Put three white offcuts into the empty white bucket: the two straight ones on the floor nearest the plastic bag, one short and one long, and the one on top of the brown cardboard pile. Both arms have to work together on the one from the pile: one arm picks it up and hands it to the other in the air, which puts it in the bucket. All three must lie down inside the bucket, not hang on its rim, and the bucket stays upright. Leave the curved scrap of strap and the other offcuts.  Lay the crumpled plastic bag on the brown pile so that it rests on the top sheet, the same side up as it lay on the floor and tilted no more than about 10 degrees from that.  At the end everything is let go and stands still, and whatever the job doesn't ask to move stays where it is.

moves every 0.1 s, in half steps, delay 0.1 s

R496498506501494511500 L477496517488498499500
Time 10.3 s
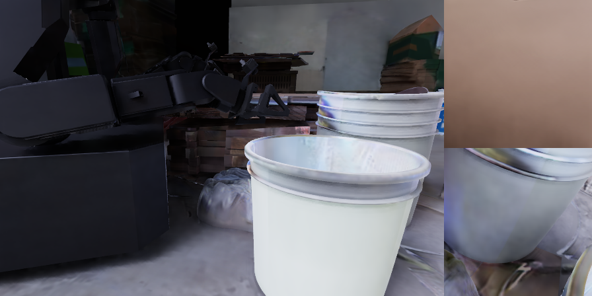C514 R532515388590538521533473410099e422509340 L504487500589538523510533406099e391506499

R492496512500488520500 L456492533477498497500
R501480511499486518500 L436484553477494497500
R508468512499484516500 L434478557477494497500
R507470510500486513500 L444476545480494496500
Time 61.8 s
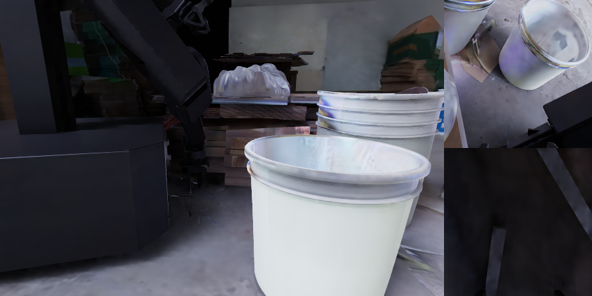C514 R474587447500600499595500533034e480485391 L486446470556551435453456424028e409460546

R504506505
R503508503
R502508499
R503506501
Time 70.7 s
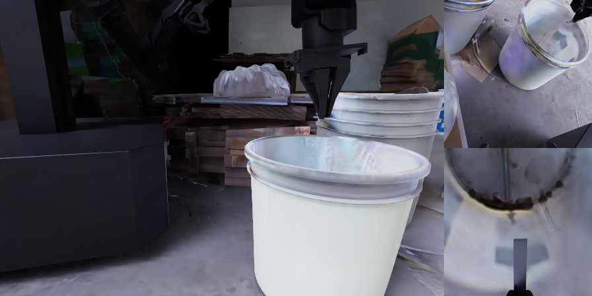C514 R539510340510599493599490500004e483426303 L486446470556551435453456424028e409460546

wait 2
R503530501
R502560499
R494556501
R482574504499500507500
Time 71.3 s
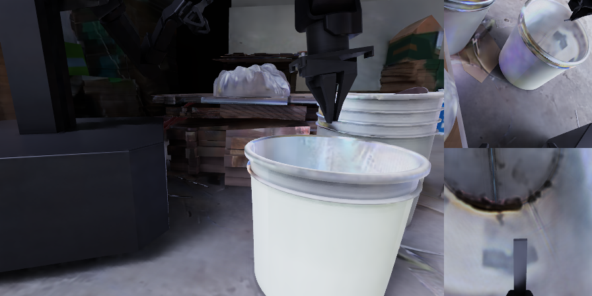C514 R541515339513599493599487500004e484428304 L486446470556551435453456424028e409460546

R489582505
R485600500497500508500
R480574500497500508500
R484570499497500508500
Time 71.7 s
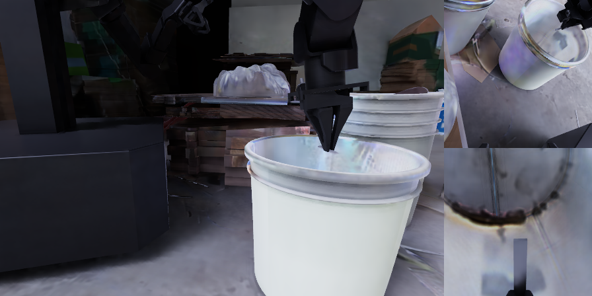C514 R542526340513599494599487500004e487433307 L486446470556551435453456424028e409460546

R488580497
R483602497496500506500
R474578501497498508500
R477572497497498508500
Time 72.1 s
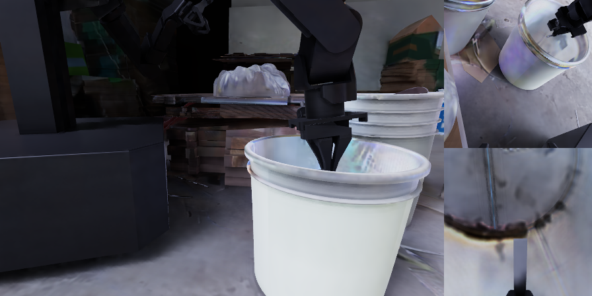C514 R542538340513599494599487500004e489439312 L486446470556551435453456424028e409460546

R489578494
R480600496496500506500e509566540
R472578502497500508500e502554528
R477572502501502506500
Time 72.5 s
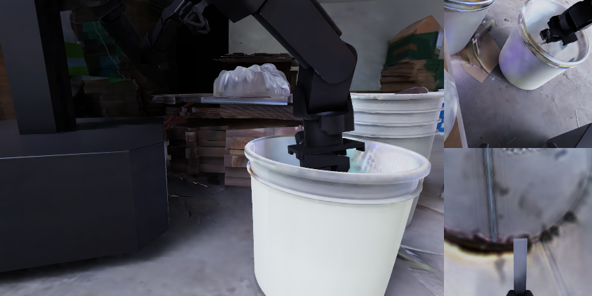C514 R542550339512599493599488501004e491446317 L486446470556551435453456424028e409460546

R490574498
R484594494496502506500
R469578499495500509500
R473572493496500506500
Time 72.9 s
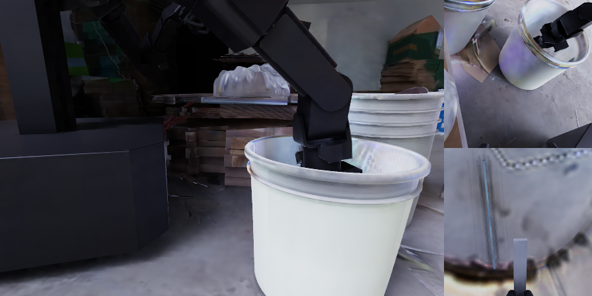C514 R543560340513599494599487500004e493453324 L486446470556551435453456424028e409460546

R483566486
R477574484494502507500
R470570496494500507500
R474548496495500504500
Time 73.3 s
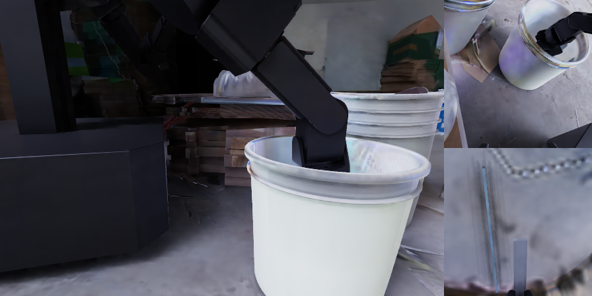C514 R544569339513599494599487500004e494459331 L486446470556551435453456424028e409460546

R476540491496500506500
R477540493
R476544496495498504500
R471542504
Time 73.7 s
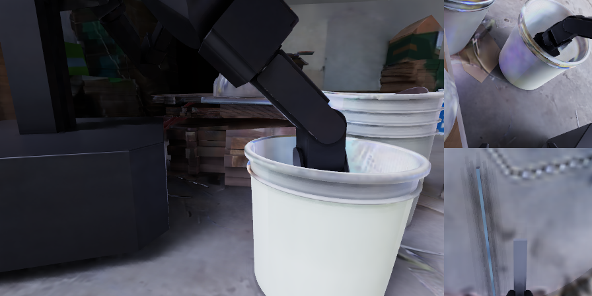C514 R544572338513599494599487500004e495462336 L486446470556551435453456424028e409460546

R471540498498498505500
R475536494
R476538496496500506500
R475536498496500506500
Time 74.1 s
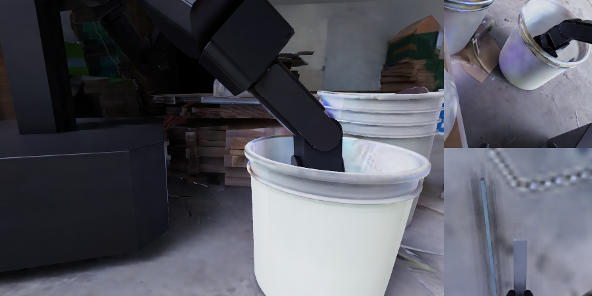C514 R544575338513599494599487500004e495465340 L486446470556551435453456424028e409460546

R473530499495498504531e491522515
R472522497498498505531e490516498
R471520498501500506521
R475518498
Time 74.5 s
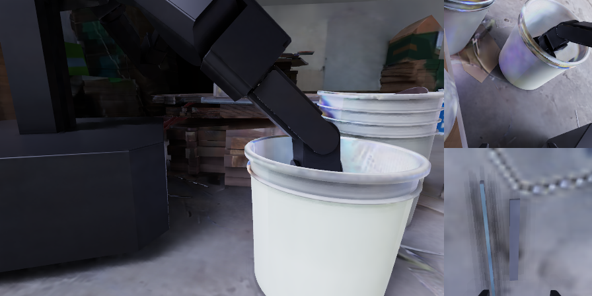C514 R544577338513599493599487500033e495467343 L486446470556551435453456424028e409460546

R476520496
R480516496
R488508499
R496502502
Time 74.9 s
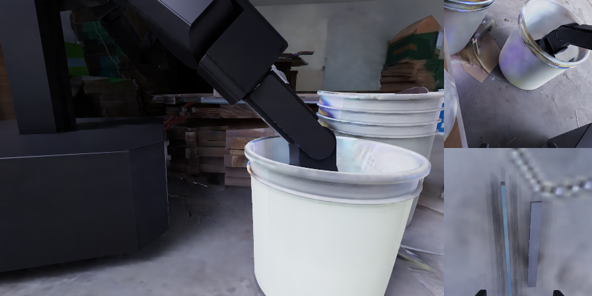C514 R541579337511599492599489500033e494468343 L486446470556551435453456424028e409460546

R500502504
R500502504
hold
hold
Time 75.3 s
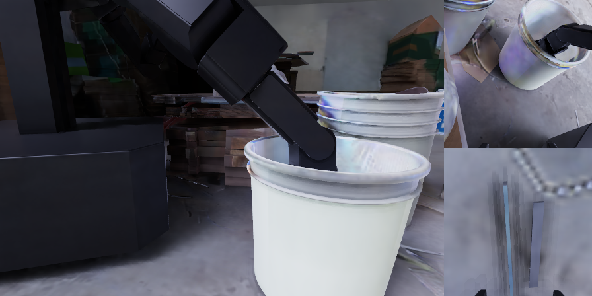C514 R541579338511599493599489500033e494468343 L486446470556551435453456424028e409460546

R500502504
hold
hold
hold
R498500496
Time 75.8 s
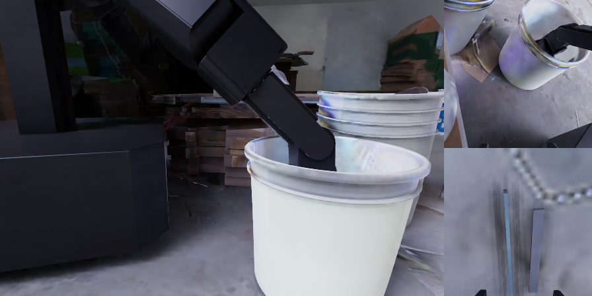C514 R541579338511599493599489500033e493466340 L486446470556551435453456424028e409460546

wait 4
R500466500
R500434500
R506394508507498497500
R523368521508498494500
R528356547513496494500
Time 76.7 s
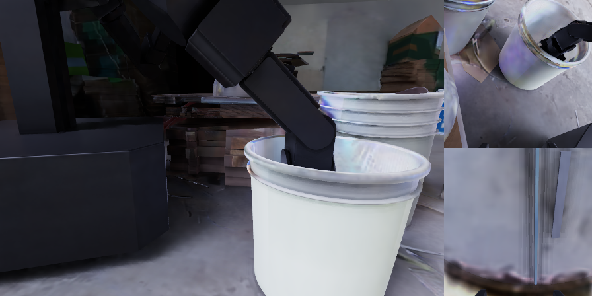C514 R537565333508599488600492498033e490458325 L486446470556551435453456424028e409460546

R522360549510494493500
R512366545508494494500
R509364533506496495500
R511362528506498493500e471448445
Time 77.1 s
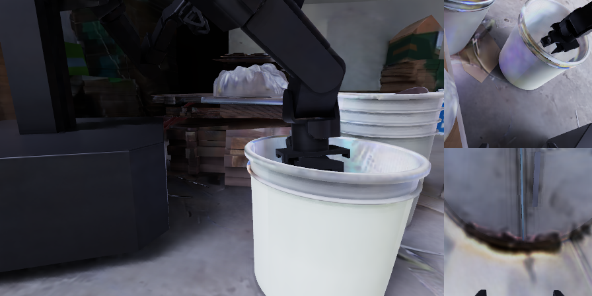C514 R536543339507599490600492499033e487446311 L486446470556551435453456424028e409460546

R510360533507496492500e471452452
R493372552511494495500
R480382557505490496500
R472416570506486495500
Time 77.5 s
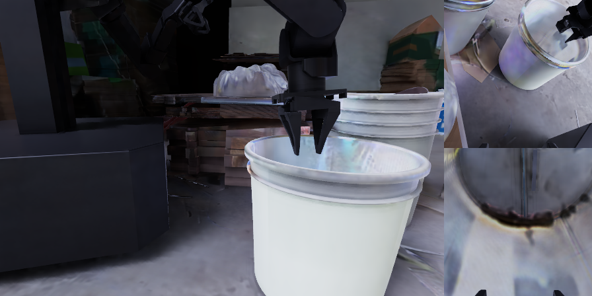C514 R533521344507599490600493501033e482438304 L486446470556551435453456424028e409460546

R468448574507484497500
R459468569506484499500
R477478546505490498500
R471490548504490500506
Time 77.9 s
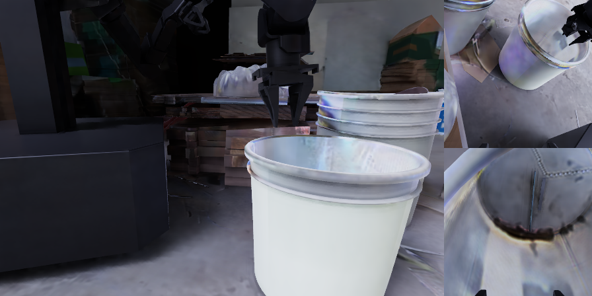C514 R526515356509599495599492509033e482436303 L486446470556551435453456424028e409460546

R463502554503488501506
R448508570506484504500
R458512557504486505500
R457512550502488505500
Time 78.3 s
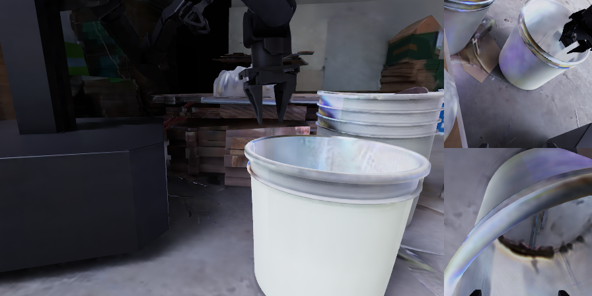C514 R520516365509600496598492515039e483438304 L486446470556551435453456424028e409460546

R456512553502488504500
R441516569504484505500
R454514554504486505500
R456510549504486505505
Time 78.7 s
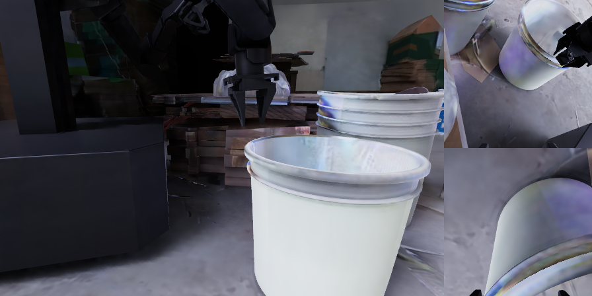C514 R513518374507600498597494522039e485442308 L486446470556551435453456424028e409460546

R459510550501488502505
R445516567502484504500
R454512554504486505500
R460512547503488503500
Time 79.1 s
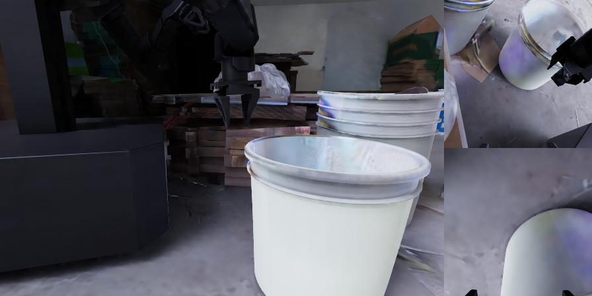C514 R505521384505600500596495529043e488446312 L486446470556551435453456424028e409460546

R462514546501490502500
R446520564502484505500e525522546
R456514553504486505500e524510538
R468512545503488501507
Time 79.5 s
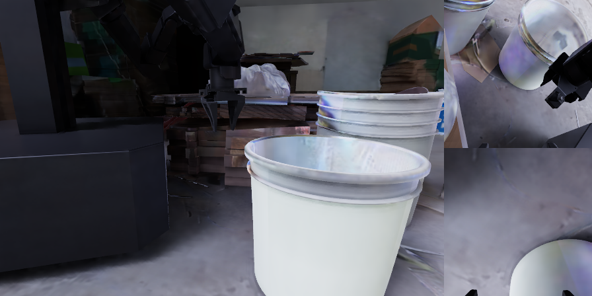C514 R496525392502600500594498535043e491451319 L486446470556551435453456424028e409460546

R479512549501490497507
R464518567503486501500
R469516552503488503500
R470526540502490504505
